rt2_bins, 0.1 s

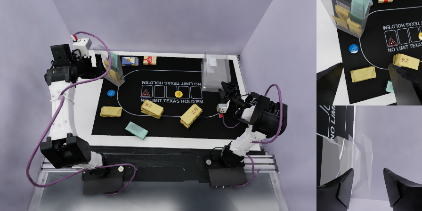R 381 -351 127, 73 68 -10, 8 6 99, 58. L 390 290 307, 75 -33 -58, -28 -94 17, 86. Camera -147 67 933, 48 -6 -88, -8 -100 2

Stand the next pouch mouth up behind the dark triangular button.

0 128 128 127 128 128 128 87 110 130 124 140 147 138 1
